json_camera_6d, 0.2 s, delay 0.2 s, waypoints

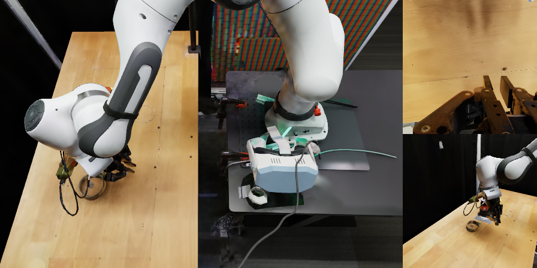R -221 107 808, 35 43 83, 13 -90 41, 18. Camera 865, 0 -45 -89
{"arm": {"position": [-0.221, 0.107, 0.808], "rotation": [-0.927, 0.040, 0.373, 0.126, -0.903, 0.410], "gripper": 0.018}}

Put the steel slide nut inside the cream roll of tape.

{"arm": {"position": [-0.161, 0.094, 0.803], "rotation": [-0.900, 0.105, 0.424, 0.105, -0.891, 0.442], "gripper": 0.018}}
